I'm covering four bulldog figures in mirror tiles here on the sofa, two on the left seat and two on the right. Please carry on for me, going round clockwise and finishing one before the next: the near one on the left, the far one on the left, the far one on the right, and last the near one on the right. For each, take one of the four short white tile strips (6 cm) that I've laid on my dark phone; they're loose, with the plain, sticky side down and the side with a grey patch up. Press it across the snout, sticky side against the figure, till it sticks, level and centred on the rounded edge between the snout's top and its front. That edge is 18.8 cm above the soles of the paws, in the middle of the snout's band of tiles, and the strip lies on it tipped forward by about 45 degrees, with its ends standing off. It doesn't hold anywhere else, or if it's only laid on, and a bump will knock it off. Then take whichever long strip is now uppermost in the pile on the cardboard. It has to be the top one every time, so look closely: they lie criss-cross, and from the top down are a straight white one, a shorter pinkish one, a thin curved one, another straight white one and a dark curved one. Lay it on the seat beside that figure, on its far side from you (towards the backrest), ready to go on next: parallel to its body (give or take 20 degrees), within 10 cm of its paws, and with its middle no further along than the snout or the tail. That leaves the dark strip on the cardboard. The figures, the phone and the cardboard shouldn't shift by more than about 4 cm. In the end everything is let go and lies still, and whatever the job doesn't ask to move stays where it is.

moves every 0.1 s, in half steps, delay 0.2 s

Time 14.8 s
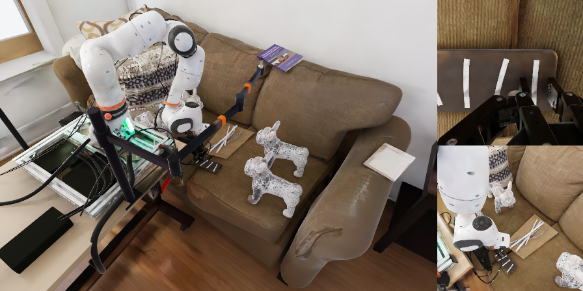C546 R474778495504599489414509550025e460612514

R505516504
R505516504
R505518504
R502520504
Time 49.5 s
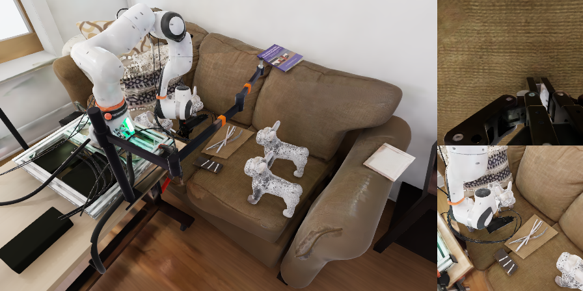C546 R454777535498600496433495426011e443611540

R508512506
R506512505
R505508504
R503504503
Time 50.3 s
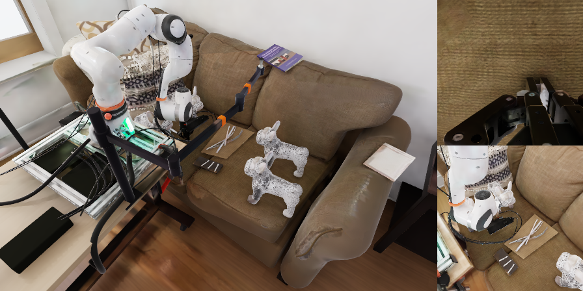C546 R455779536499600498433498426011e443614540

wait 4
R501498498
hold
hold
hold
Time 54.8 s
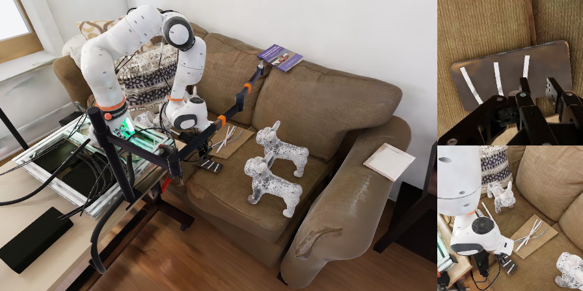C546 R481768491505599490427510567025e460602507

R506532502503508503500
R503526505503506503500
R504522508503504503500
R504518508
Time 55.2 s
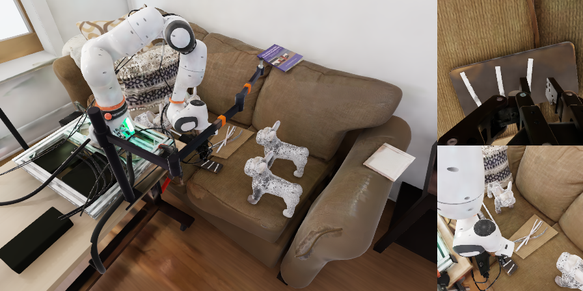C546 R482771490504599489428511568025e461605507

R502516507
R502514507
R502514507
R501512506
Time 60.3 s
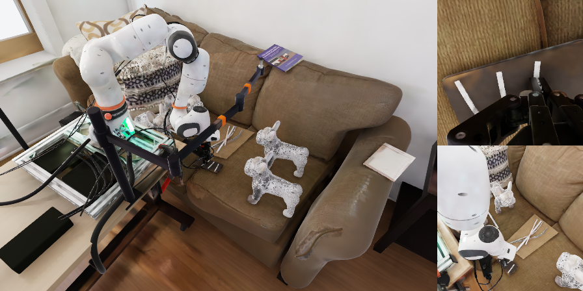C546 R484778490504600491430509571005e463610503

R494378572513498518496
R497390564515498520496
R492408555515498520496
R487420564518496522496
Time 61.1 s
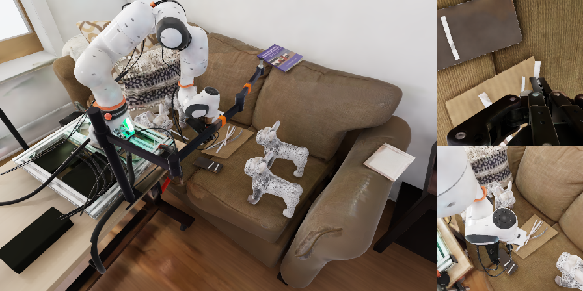C546 R483759512487599506432487572005e459590489

R504442549513492516496
R507442549513494516496
R503442554513494518496
R500438567517494521496
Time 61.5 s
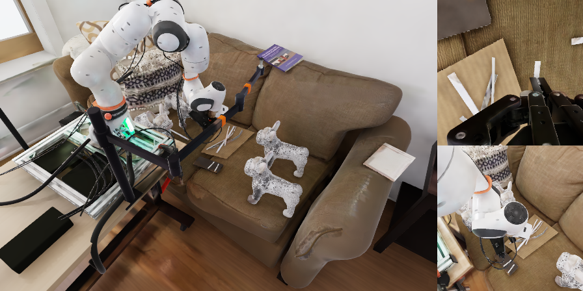C546 R483753523477596513433475570005e458588482

R503448551513494516496
R503450554513494516496
R502452558515494520496
R499448571518494522496
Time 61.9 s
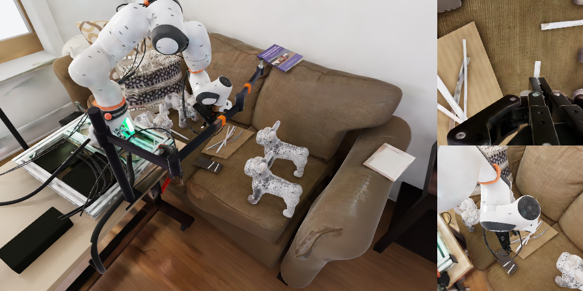C546 R483746533468593520435464567005e458587478

R503458557515496517496
R504460559517496517496
R501460562518496519496
R501456570519496521496
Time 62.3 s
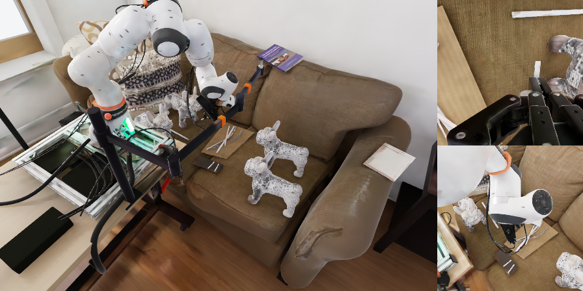C546 R483740543459588525439453564005e458588477

R504462559517496517496
R504466552514496514496
R502470545513496513496
R502472540513496513496
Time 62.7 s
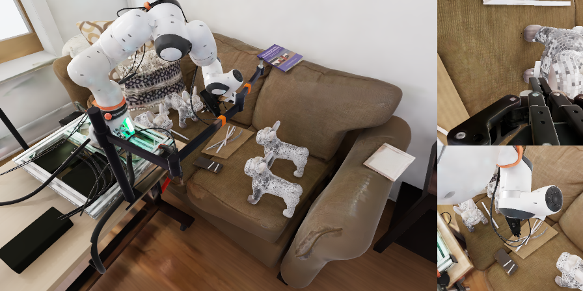C546 R482734553452582531443444560005e459591477

R501474534512496510496
R502476527511496509496
R501478521509496508496
R501480518508496506496
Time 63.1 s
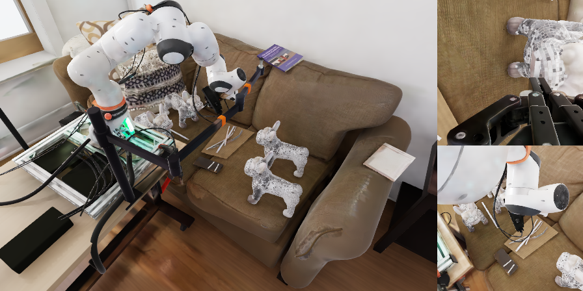C546 R483731559447577535447438557005e461593477

R500480516508496506496
R500480516508496506496
R499480514508496506496
R500484510507496503496
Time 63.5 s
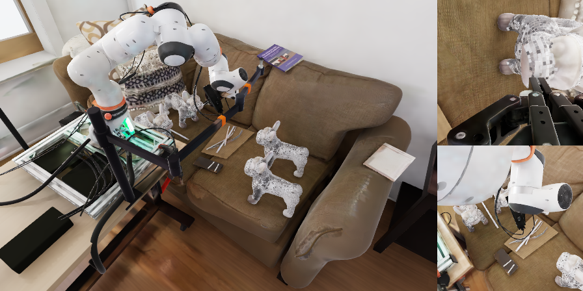C546 R483730563445575537449435556005e461595477

R498486506506496502496
R499488502504496501496
R498488499
R500488497
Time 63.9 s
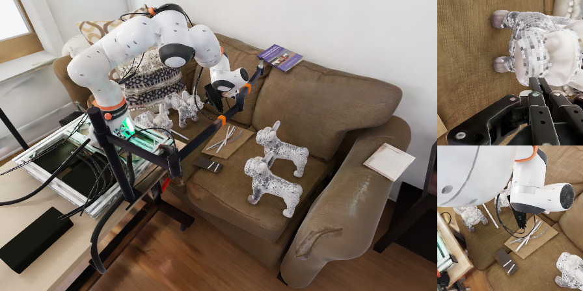C546 R483729564443573538450433555005e462596477

R498488496
R498490496
R498492496
R498494496
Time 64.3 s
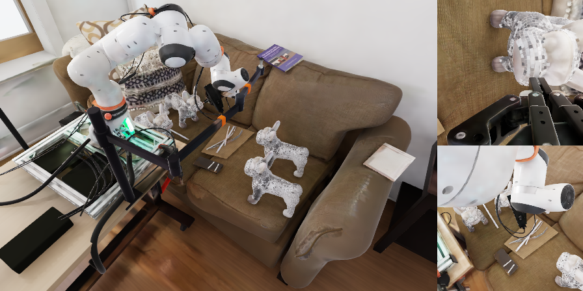C546 R483728565443572539450432553005e462596477

R499494494
R499496494
R499496494
R498496496
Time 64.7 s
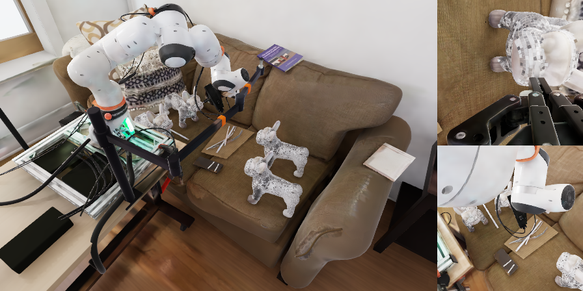C546 R483728565442572539449431552005e462596477

R498498496
R497500497
R496502499
R496502499
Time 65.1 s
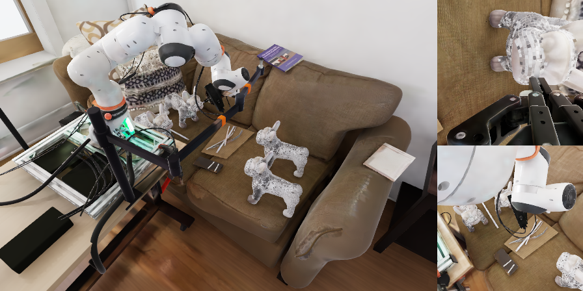C546 R483727564443572539449432552005e462596477

R496502499
hold
hold
hold
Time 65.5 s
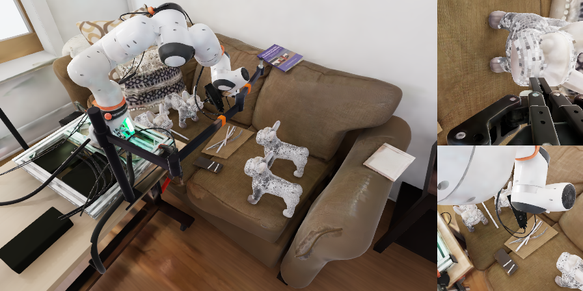C546 R483727564442572538449431552005e462595477

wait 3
R492514504502500504496
R482522506505500507496
R477530510507498511496
R476532514510498510496
R482530516510498510496
R486528517509500508496
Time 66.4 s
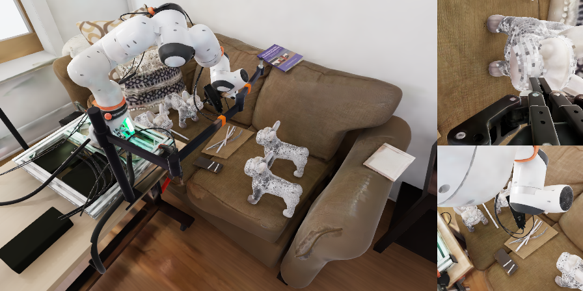C546 R480728564441571539451430552005e462596477

R492524519508500506496
R495522519506500505496
R501520518
R502520520
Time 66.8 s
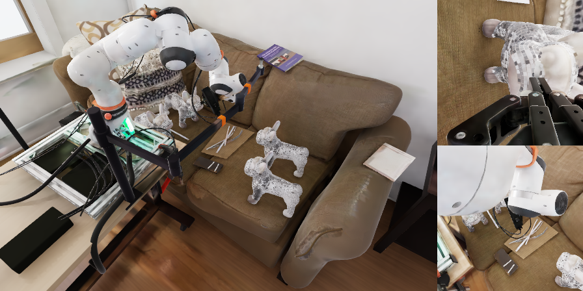C546 R477731564438568540453428551005e463599477

R501522521
R504520521
R505518519
R508518519
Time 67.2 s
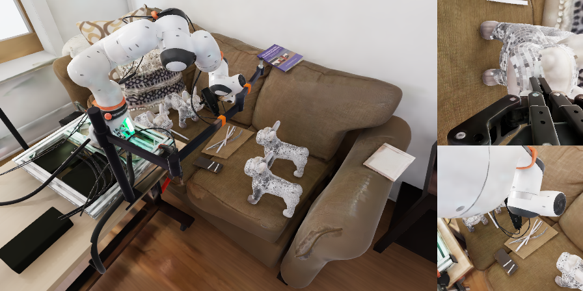C546 R475732565438567540454427550005e463600477

R509516518
R510516516
R510516516
R510516516
R507512513
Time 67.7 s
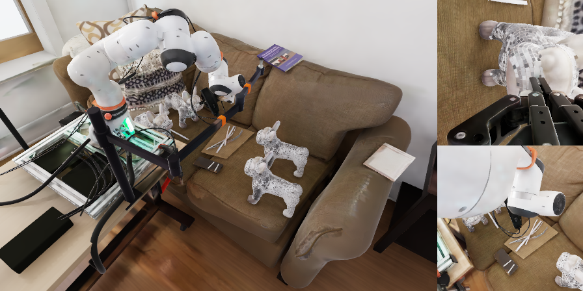C546 R475732566437567540454427550005e463601477

R505508507
R503504503
hold
R500496497
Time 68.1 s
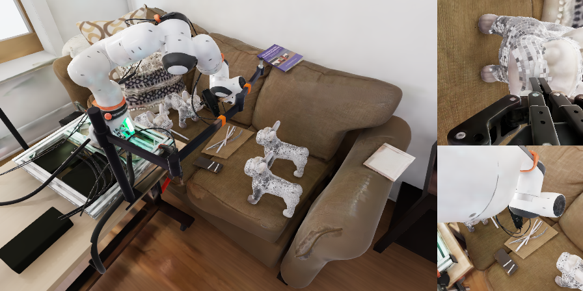C546 R476734568437566542454426549005e464603477

R498496499
R497496497
R497496497
R497496497
R497496497
R497496497
R497496497
R497496497
R497496497
R497496497
R497496497
R497496497
R497498497
R498498496
R498498496
R498500496
R500500497
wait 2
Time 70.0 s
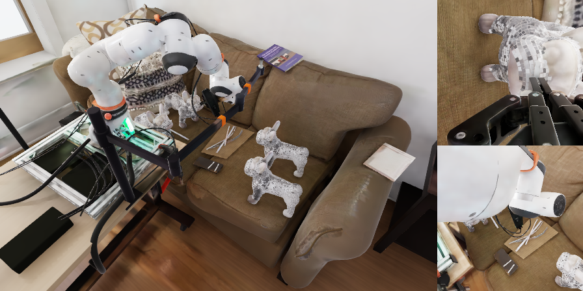C546 R476734568438566541454426549005e464603477

hold
R497504497500500497496
R494508498
R492512501
R495514503
R493516505
R492516507
R489518507
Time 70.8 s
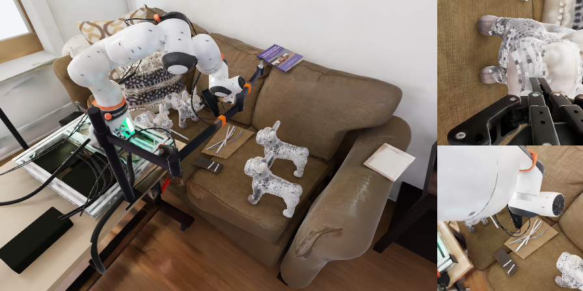C546 R475734568438566541453426549005e464603478

R488518508
R490520510
R490520510
R490520510
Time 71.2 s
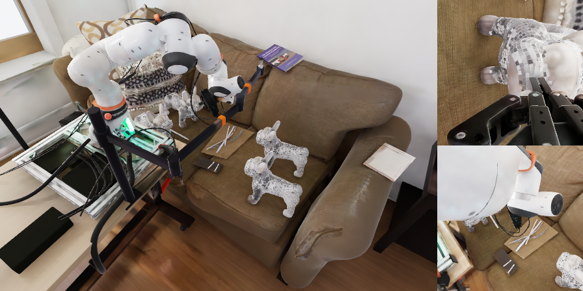C546 R475735568438567541453426549005e464603478

R490520510
R490520510
R490520510
R491518508
R494516508
R500512503
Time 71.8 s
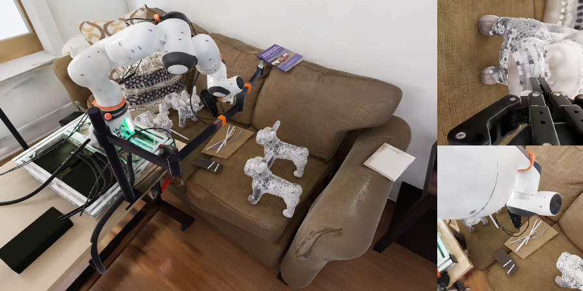C546 R473736569438567541453427549005e464603478

R500512503
R500514503
R500514503
R500506500498502499520
R500500497498502499520
R505494494498502499519
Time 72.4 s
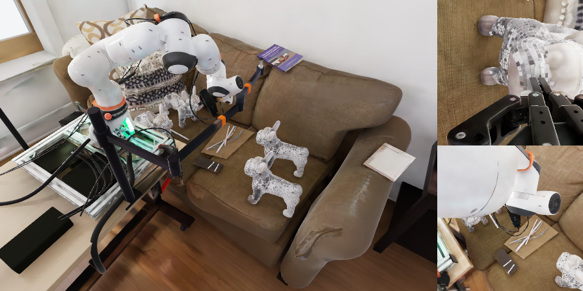C546 R473736569438567541452427549005e464603478

R515486491498502499510
R533470481
R548454472
R572436471
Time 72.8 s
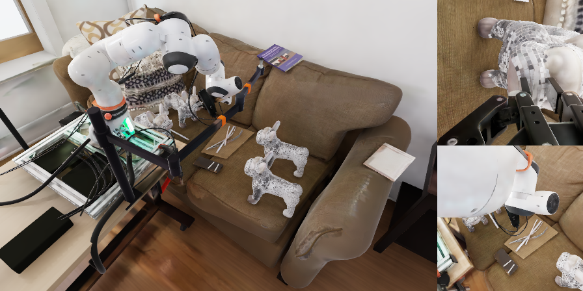C546 R472736569438567540452427549025e464603478

R590422475
R575434483
R552450493
R527466498
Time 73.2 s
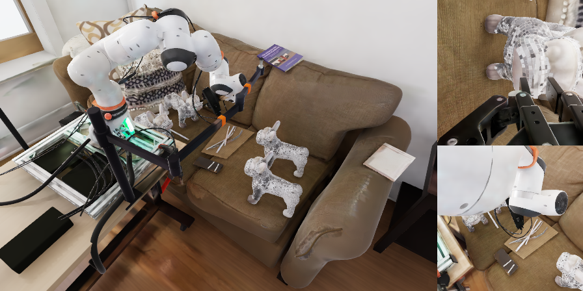C546 R479731565439569540451428549025e463600477

R514476501503502505500
R512478502503502505500
R513480503
R510484503
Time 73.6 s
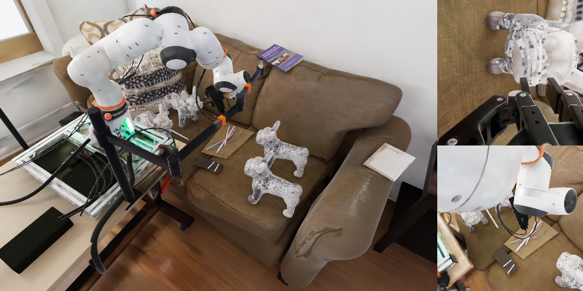C546 R483728565439569539450428549025e463598477

R506492502
R500496503
R499500504
R499502504
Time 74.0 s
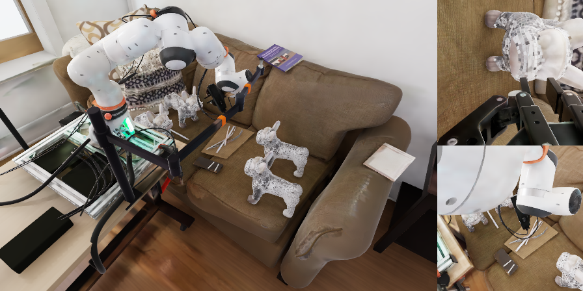C546 R485726564439568540452428549025e462598477

R497502503
R497504503
R499504502
hold
hold
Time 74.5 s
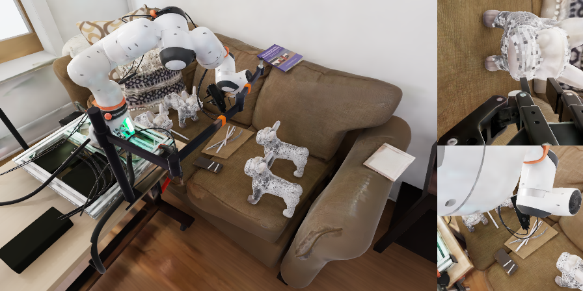C546 R484726565439568541452427549025e462598476

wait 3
R518502481494490488500
R533504462490480477500
R544510443483468466500
R549516429479462460500
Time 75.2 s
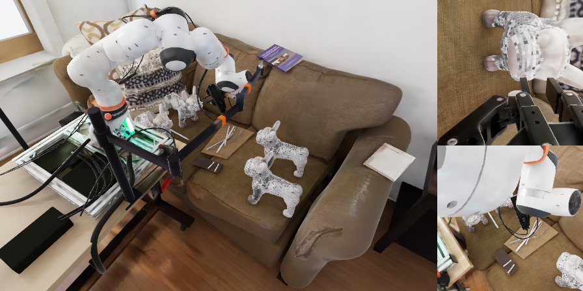C546 R485726564439568540451427548025e462598477

R553524424475458457500
R554532423477458456500
R555544421477458456500
R557552420477458456500
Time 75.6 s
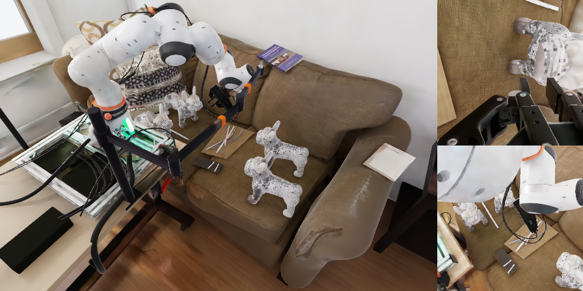C546 R491729557445579527434439544025e462596479

R553560422477460458500
R546558429480462461500
R538548440482468468500
R529540451486472473500
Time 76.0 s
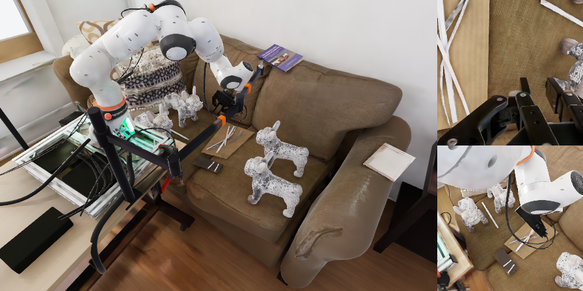C546 R499737547458590510417457535025e461594485

R523534459488476477500
R520530465491480480500
R515526471493484484500
R513522474494486485500
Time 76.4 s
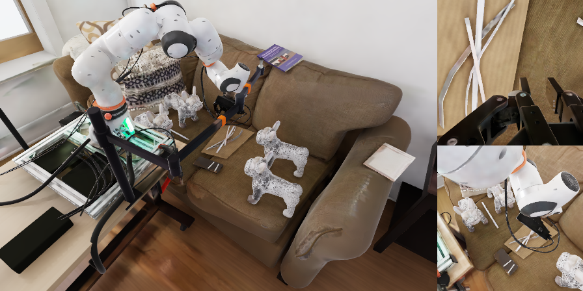C546 R504744542468595500409469527025e461595489

R510522478494486488500
R509520479494486488500
R509520482494488488500
R508520483494488488500
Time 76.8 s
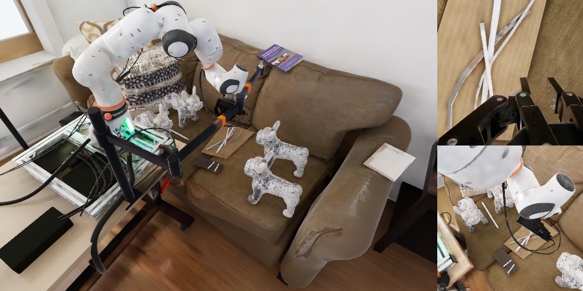C546 R505747539472596497406474524025e462596491

R507516485496490489500
R504512488496492492500
R503508490498494493500
R502504491498494493500
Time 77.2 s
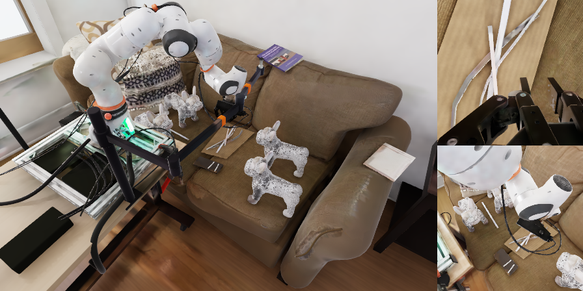C546 R506749538475597495405477521025e462596492

R502504491498494493500
R502504491498494493500
R498502493498496496500
R498500496
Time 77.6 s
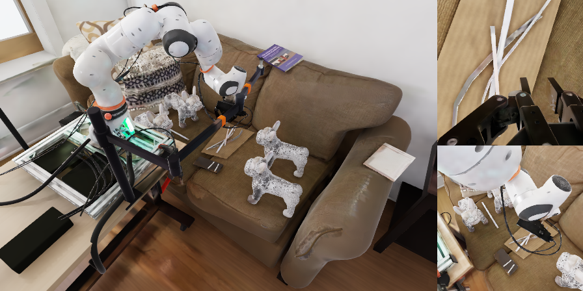C546 R507750537477597494404479520025e462597492

R500496497
R500496497
R500494497
R500494497
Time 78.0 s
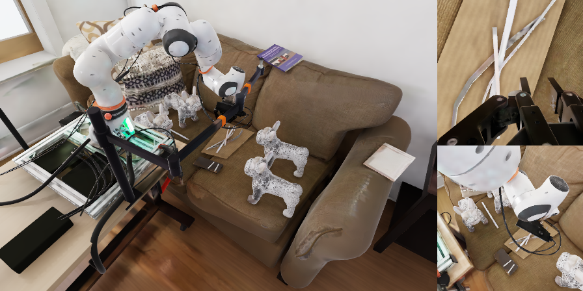C546 R507750537478597493404479518025e462597492

R498494499
R498494499
R498496499
hold
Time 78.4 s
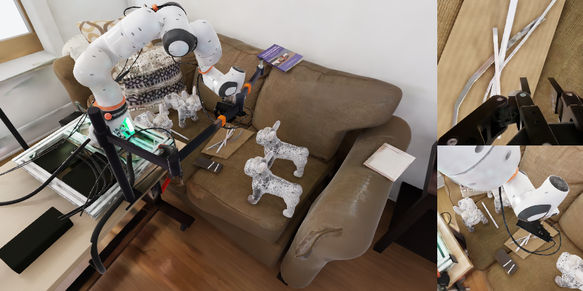C546 R507750537478597493404480519025e462596492

hold
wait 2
R507524482
R516546464
R517552463
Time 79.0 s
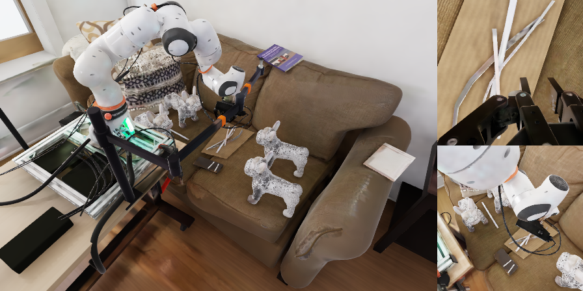C546 R507750536478597493404480519025e462596492

R521568461503498503500
R525576466506496502500
R529576470507496503500
R525564482507496503500
